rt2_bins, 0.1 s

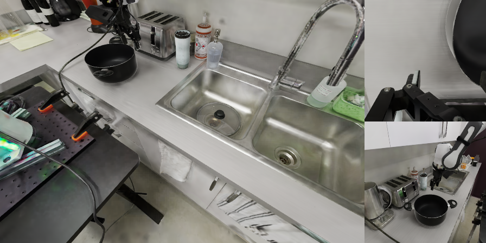R 547 57 337, 11 2 -99, 6 100 2, 79. Camera 98 -519 661, 51 34 -79, 55 -84 -1

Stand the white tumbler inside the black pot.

0 141 113 135 127 115 127 0
